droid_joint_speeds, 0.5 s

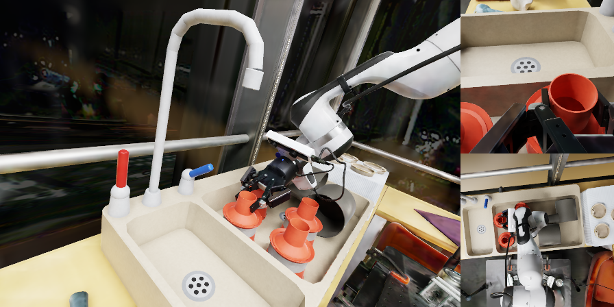R joints -15 39 13 -108 62 118 40, 596 168 136, -1 87 -49, 100 1 0, 47. Camera 313 576 428, 64 -69 -34, -66 -72 23

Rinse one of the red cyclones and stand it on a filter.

[-0.04, -0.26, -0.01, -0.04, -0.07, -0.18, 0.18, 0.93]
